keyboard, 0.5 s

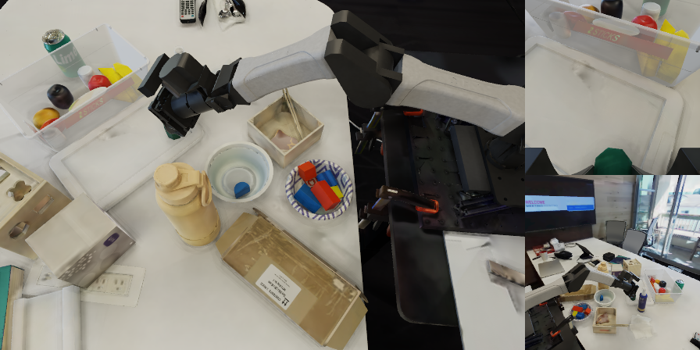R -211 674 478, -74 63 24, 31 0 95, 36. Camera 723, 0 89 45, 100 0 0

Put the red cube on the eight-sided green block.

> a3 r9 w1 j1 z26
